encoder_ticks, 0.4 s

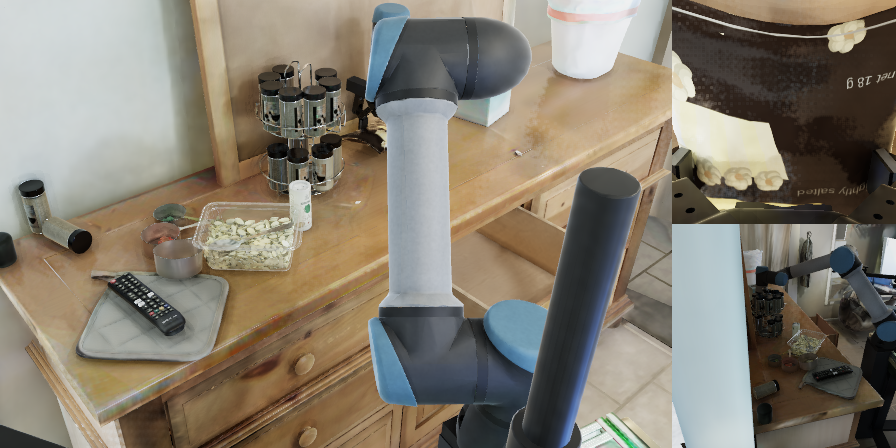R joints -210 -49 69 -113 -87 220, 728 -259 315, 6 2 -100, 94 33 7, 85. Camera -471 584 1083, 70 -43 -57, -52 -86 0
-347,1492,2834,766,1056,4555,85

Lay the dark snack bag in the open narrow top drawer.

-347,1492,2834,766,1057,4549,53
